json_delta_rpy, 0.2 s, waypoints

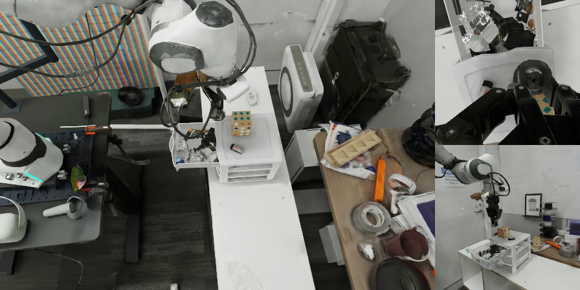R 622 33 574, 2 3 -100, 18 98 3, 24. Camera 593 -421 1263, 3 45 -89, 100 -6 0

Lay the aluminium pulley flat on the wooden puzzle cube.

{"arm": {"position": {"x": 69.0, "y": 2.9, "z": 5.1}, "rotation": {"roll": -1.6, "pitch": 1.1, "yaw": -1.4}, "grip": 0.00}}
